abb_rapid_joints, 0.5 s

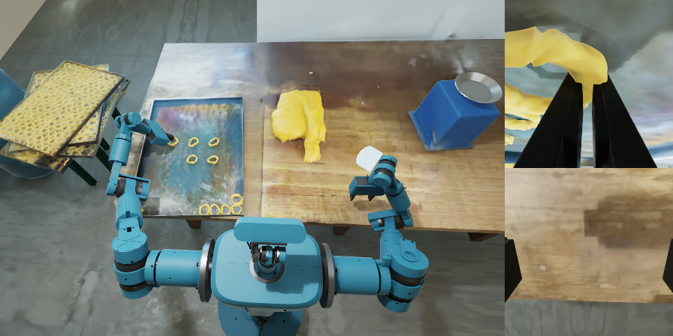R joints 148 -70 60 112 69 -142 -116, 378 -422 86, 0 -1 -100, 3 -100 1, 72. L joints -144 -64 114 -52 -61 77 -128, 710 504 37, 35 -44 -83, 79 61 1, 4. Camera -148 23 1215, 50 3 -86, 4 -100 -1
T_ROB_R: MoveAbsJ [148.3,-70.4,60.0,112.1,69.4,-142.3,-116.4], vmax, fine, tool0;
T_ROB_R: g_MoveTo 72.0;
T_ROB_L: MoveAbsJ [-143.6,-64.2,113.8,-51.9,-61.0,77.5,-128.3], vmax, fine, tool0;
T_ROB_L: g_MoveTo 4.5;

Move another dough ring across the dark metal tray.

T_ROB_L: MoveAbsJ [-142.9,-64.3,113.8,-51.2,-60.8,76.6,-127.6], vmax, fine, tool0;
T_ROB_L: g_MoveTo 17.1;
